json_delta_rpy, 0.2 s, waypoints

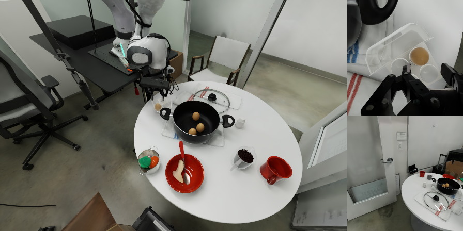R 332 -132 90, -1 -12 -99, -89 -46 6, 53. Camera 775 -556 631, -40 53 -75, 79 61 1

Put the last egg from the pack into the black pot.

{"arm": {"position": {"x": -0.2, "y": 0.3, "z": -1.6}, "rotation": {"roll": -0.3, "pitch": -0.2, "yaw": 3.3}}}
